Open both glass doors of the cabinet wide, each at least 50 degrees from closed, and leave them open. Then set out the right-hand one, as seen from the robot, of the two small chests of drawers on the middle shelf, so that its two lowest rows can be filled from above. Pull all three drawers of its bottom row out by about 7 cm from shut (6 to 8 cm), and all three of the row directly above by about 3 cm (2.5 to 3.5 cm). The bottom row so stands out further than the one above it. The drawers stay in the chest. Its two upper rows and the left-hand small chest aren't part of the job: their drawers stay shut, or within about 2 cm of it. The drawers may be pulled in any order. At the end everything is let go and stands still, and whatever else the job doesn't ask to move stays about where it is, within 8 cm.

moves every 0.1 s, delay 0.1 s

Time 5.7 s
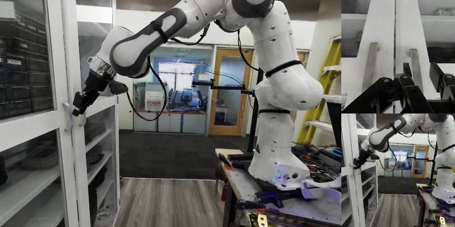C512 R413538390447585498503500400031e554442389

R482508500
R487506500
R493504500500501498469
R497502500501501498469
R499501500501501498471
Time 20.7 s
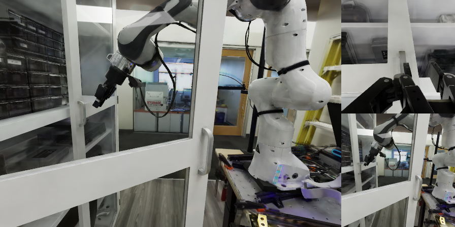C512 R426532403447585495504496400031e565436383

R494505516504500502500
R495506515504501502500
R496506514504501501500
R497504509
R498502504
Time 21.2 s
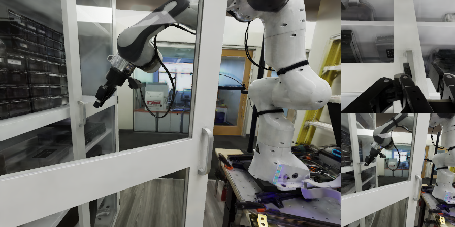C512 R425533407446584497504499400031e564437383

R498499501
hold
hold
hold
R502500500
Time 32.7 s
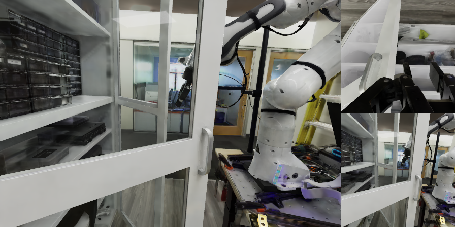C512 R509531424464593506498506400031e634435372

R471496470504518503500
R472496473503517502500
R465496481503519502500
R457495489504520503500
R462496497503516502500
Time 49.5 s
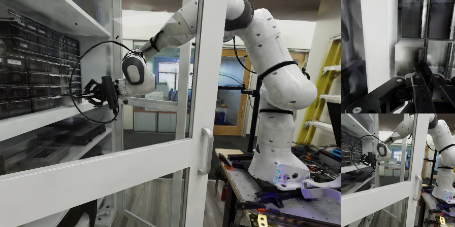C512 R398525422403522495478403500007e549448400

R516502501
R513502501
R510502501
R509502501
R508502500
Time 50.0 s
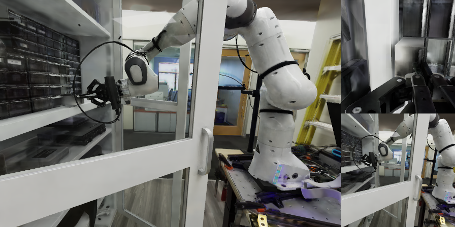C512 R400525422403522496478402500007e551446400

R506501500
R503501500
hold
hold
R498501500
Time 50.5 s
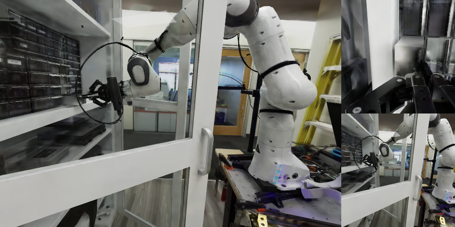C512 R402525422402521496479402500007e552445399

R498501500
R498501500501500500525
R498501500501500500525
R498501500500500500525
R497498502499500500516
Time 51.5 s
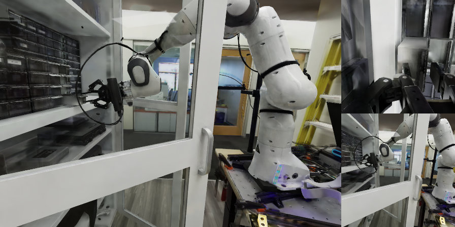C512 R403526422402521496479402499032e552445399

R498500502
R499501502
R499502502
R507502502
R514503502
R520501495500499500500
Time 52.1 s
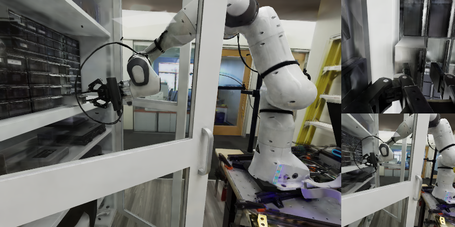C512 R402525422402521497479402500032e552445399

R526499486
R524495471500497500500
R521491458500496500500
R517489458500495500500
R508490457501495500500
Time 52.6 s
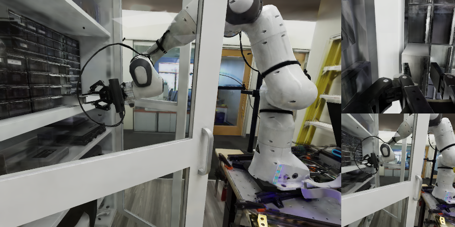C512 R406527416402521495479402501032e554444398

R501492459501496500500
R486495471501497500486
R475497481501498500486
R475499492502500499488
R471503498
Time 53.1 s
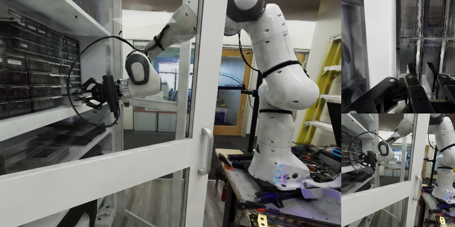C512 R402524405402519490480402501019e553444395

R471505499
R471505499
R475504498
R478504498
R482504498
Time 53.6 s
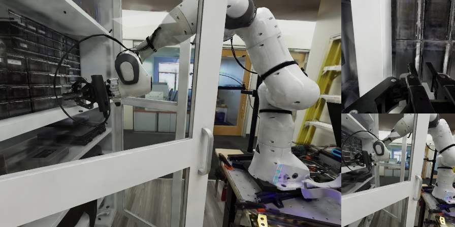C512 R393524405402519491480402500018e547449395

R485503498
R487503497
R488503497e490509493
R489503497e491509492
R490503497
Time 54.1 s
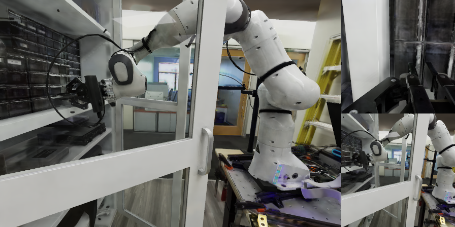C512 R388524405402519492481402500018e543452395

R493503497
R496502498
R498502499
R500502499
R500501498
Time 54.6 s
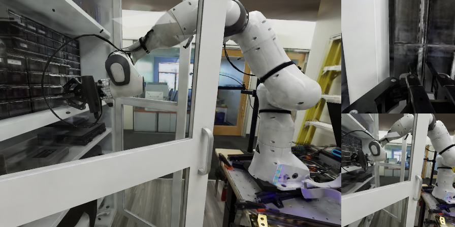C512 R386525405402520492480402500018e541454394

R500501498
hold
hold
hold
hold
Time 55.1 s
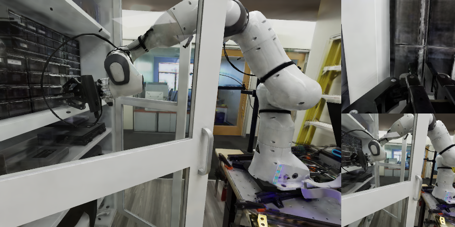C512 R386525404403521491479402499018e541455393

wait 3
R499499500
R498499500
R498499500
hold
R499501500500500500482
R499501500500500500482
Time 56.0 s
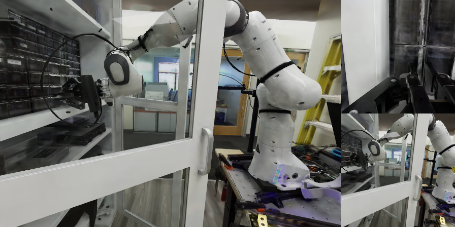C512 R385525404403521491479402499017e541455394

R499501500500500500484
R499500500500500500493
R499500500500500500493
R499500500500500500493
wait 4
R502501500
R504501500
R510502500
R516502501
R524502501
R532502501
R539502501
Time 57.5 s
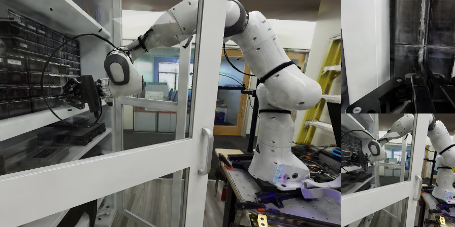C512 R386525404403521491479402499007e541454393

R542502502
R539502502
R537502502
R534502502
R532502502
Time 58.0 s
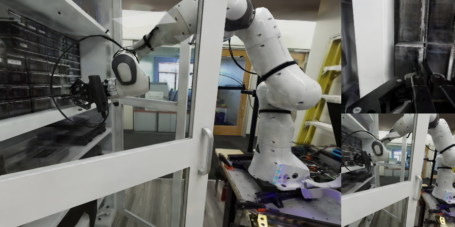C512 R392525404403521490478402500007e546450393

R531502502
R530502502
R529502502
R528502502e518485495
R524502502e516487495
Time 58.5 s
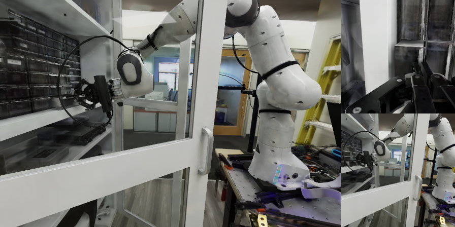C512 R397525404403522490478402500007e549447393

R522502502
R519502502
R518502502
R517502502
R517502501
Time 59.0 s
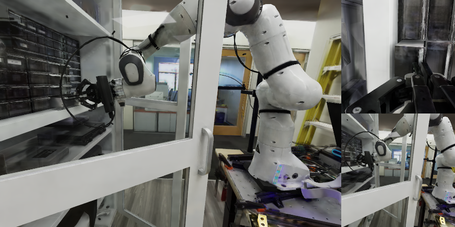C512 R398525404403522490478402499007e550446392

R516502501
R513502501
R509502501
R505502501
R501502501
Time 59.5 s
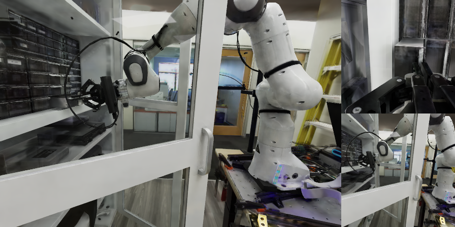C512 R402525404403521491479402499007e553444392

R499502501
R498502501
R497502501
R497502501
R497502501
R497502501
R497502501
R497502501
R497502501
R497501501
R497501501
R497501501
R498501501
R498501501
R499501501
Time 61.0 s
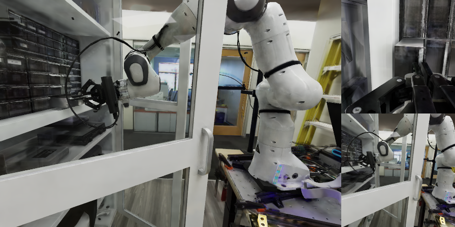C512 R403525404403521491479402499007e553444392

hold
hold
R501501501
R501501501
R501501501500500499525
R501501501500500499525
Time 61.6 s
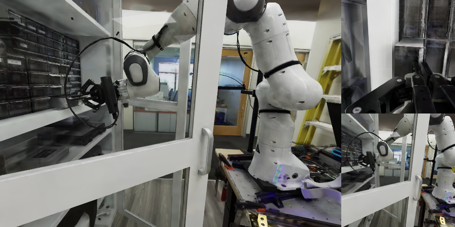C512 R402525404403520491479402499007e552444392

R501501501500500499525
R500498497499499501515
R499495494499499501506
R499494494
R499495494
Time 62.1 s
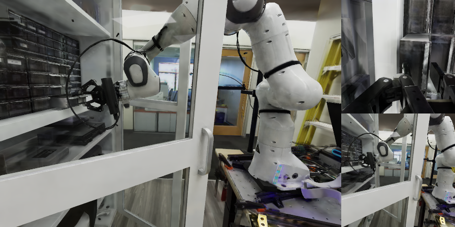C512 R403526406403522492478402499032e552444392

R500496494
R501498496
R502498498
R502499500
R502499500
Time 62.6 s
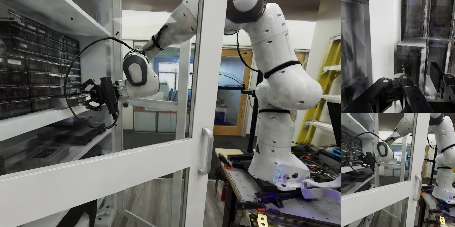C512 R402526405403521491479402499032e552444392

R509499500
R517499501
R523499494499498500500
R527497487
R523495472499496501500
R518494460499494501500
R513494461499494501500
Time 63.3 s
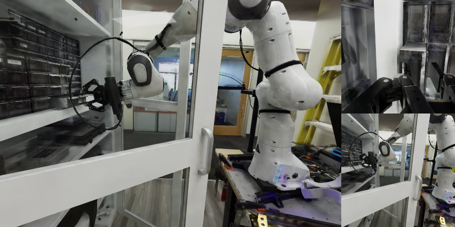C512 R407526401403522489478402500032e555442391

R503496460500495501500
R495497461500495501500
R480499473500497501486
R467499484500499500486
R467502495500500500488
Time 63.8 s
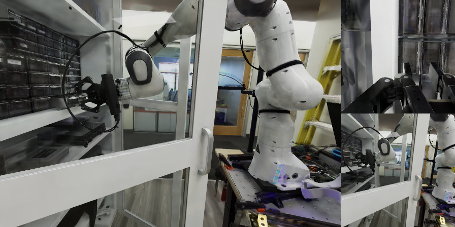C512 R407523386404520482480402500025e556441389

R464507501
R465510501
R466511501e472523493
R469510500e475521492
R473509499
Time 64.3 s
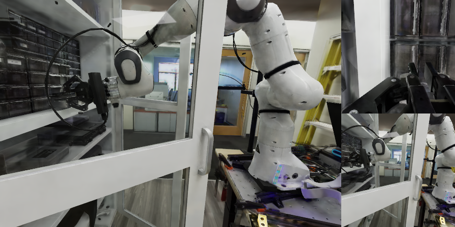C512 R396522386403519482481402500018e550446389

R477509499
R480508499
R482508500
R486508501
R487508500
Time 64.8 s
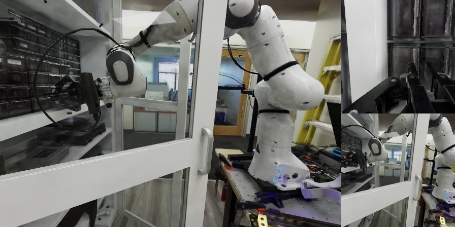C512 R390523386404519482481402500018e545450388

R487508500
R487508500
R489508500
R492508500
R494508499
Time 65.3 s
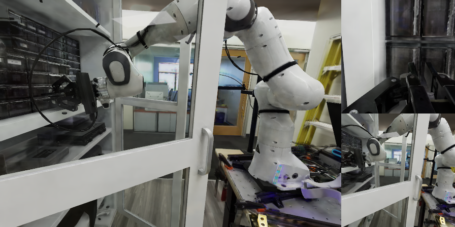C512 R387523386403519482481402500018e543452388

R495507499
R496507499
R496507499
R497506499
R497505500
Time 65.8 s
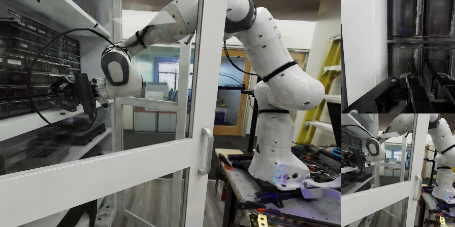C512 R387524386404520482480402500018e542453387

R498503500
hold
hold
hold
hold
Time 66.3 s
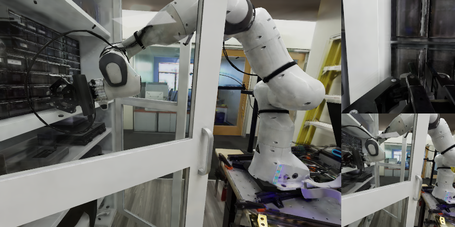C512 R386525386404521482479402500018e541454387

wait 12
R501499500
R500499500
R500499500500500500482
R500499500500500500482
R500499500500500500485
R501500500500500500493
R501500500500500500493
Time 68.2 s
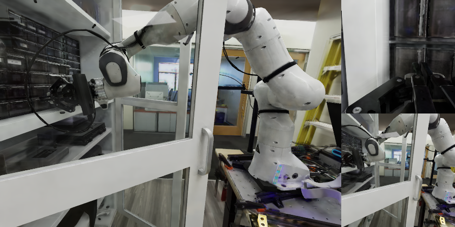C512 R386525386404521482479402500007e542454387

R501500500500500500493
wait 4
R503501500
R506501500
R511502500
R517502501
R523502501
R528502501
R531502501
R530502501
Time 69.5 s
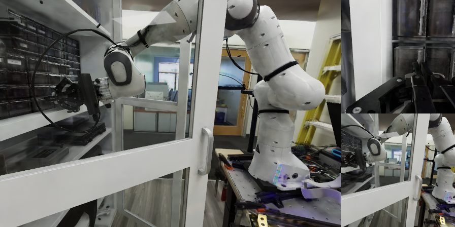C512 R391525386404522482478402500007e545450387

R526502501
R522502501
R519502501
R517502501
R515502501
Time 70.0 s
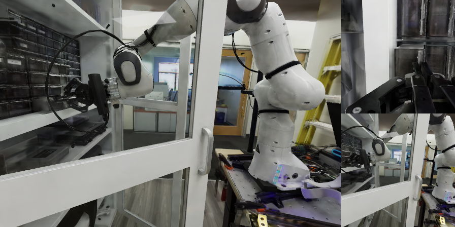C512 R398525386404522481478403500007e550446387

R514502501
R513502501e509494495
R511502501e507494495
R508502501
R505502501
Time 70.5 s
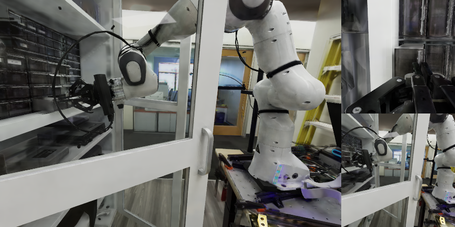C512 R402525386404522481478402500007e553444387

R503502501
R502502501
R501502501
hold
hold
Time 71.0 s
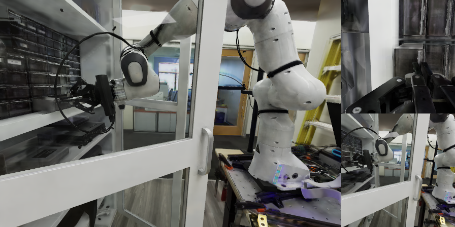C512 R403525386404521482479402500007e554443386

hold
hold
hold
R500502501501500499525
R500501501501500499525
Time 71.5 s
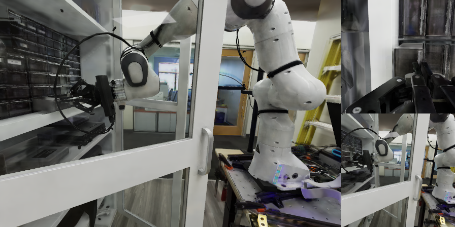C512 R403525386404520482480402500007e554443386

R500501501501500499525
R498497500500500500515
R496494500500500501506
R496493499
R496493499
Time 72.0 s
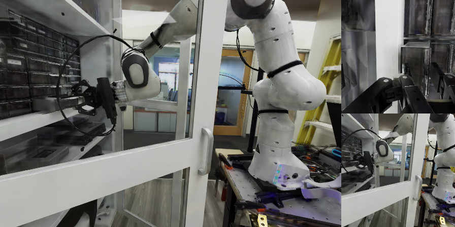C512 R404527387404521482478402499032e554443386

R496494499
R497496499
R499499500
R500501500
hold
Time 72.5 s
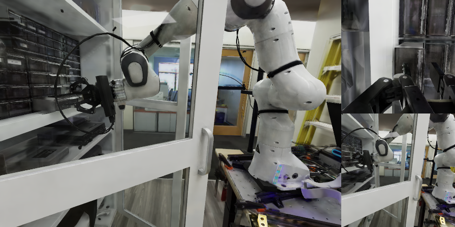C512 R403525386404520482480402499032e554443386

R508501500
R515501500
R522500500
R529497500500500499500
R526484500500500498500
R522472500500500497500
R510459499500500496500
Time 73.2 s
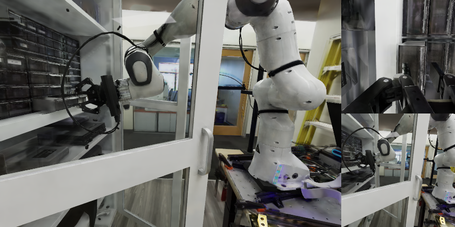C512 R408524387404523483477403499032e557440386

R501452497499499495500
R482464496499499496486
R466479496498499498486
R464496496498499499488
R460511496
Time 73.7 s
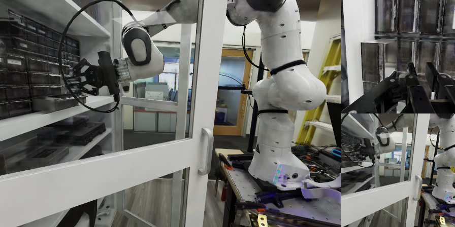C512 R406509387405525484475403498019e561438386

R460518497
R461517498
R466514499
R471511499
R475509500
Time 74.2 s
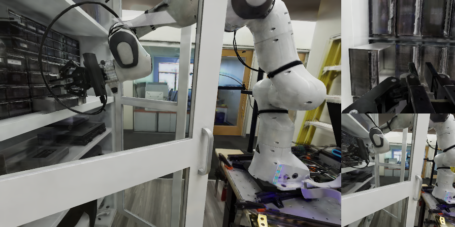C512 R396511386405526483474403498018e553444385

R478508500
R480507500
R484507500
R485507500
R485508500
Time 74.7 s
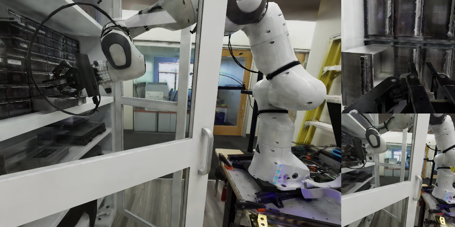C512 R390512386405526484474403498018e548448385

R485508500
R487508500
R490507501
R492507501
R494506501e494506497
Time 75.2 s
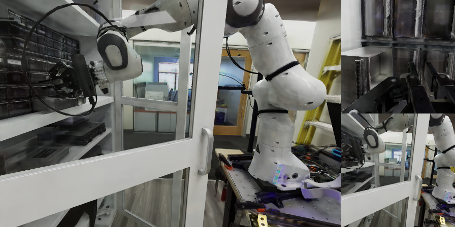C512 R387512386405526484474403498018e546450384

R495506501e495505497
R495506501
R496505500
R496504500
R498502500
